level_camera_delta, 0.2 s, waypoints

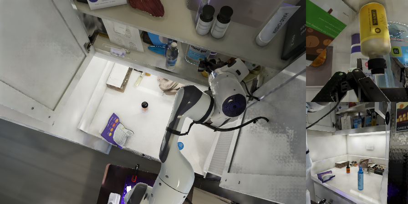R 246 797 428, 5 64 76, -100 0 7, 50. Camera 1433, 0 95 30, 100 0 0

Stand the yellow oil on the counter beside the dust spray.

R500499498500500499501
